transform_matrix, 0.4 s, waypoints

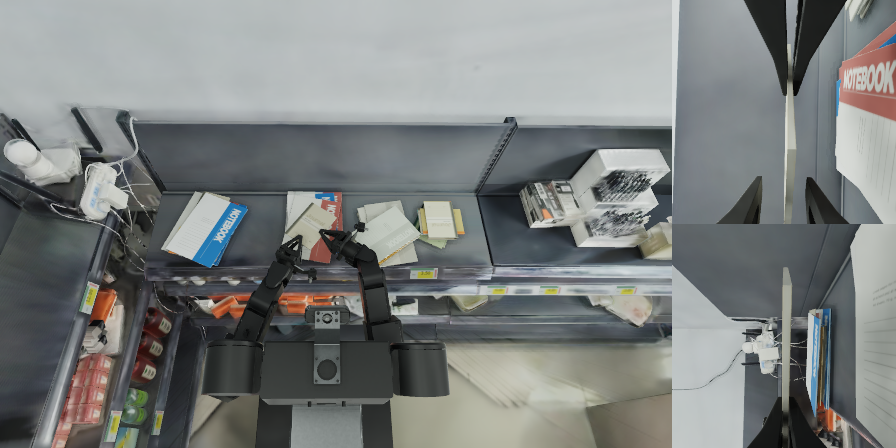R 463 14 119, 58 81 0, -1 0 -100, 3. L 433 88 122, 91 -42 0, 0 1 -100, 26. Camera -149 4 1238, 50 -3 -87, -1 -100 3
right matrix: 0.812 -0.006 0.584 0.463 -0.584 -0.001 0.812 0.014 -0.004 -1.000 -0.004 0.119; gripper: 0.003
left matrix: -0.421 0.001 0.907 0.433 -0.907 0.007 -0.421 0.088 -0.007 -1.000 -0.002 0.122; gripper: 0.026

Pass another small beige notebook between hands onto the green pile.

right matrix: 0.811 0.002 0.586 0.462 -0.586 0.001 0.811 0.015 0.001 -1.000 0.001 0.120; gripper: 0.000
left matrix: -0.421 0.006 0.907 0.417 -0.907 0.005 -0.421 0.094 -0.007 -1.000 0.003 0.123; gripper: 0.030
